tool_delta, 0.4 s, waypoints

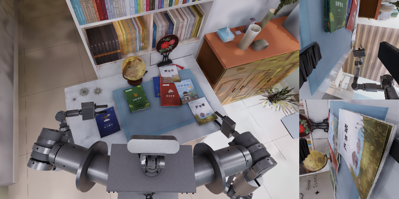R 564 1294 532, -44 36 83, 20 93 -30, 95. L -302 1198 549, 92 28 29, 24 -95 19, 68. Camera 1358, 2 88 47, 100 -2 0

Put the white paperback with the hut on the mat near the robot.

R501498503500500501468 L500500500500500500500
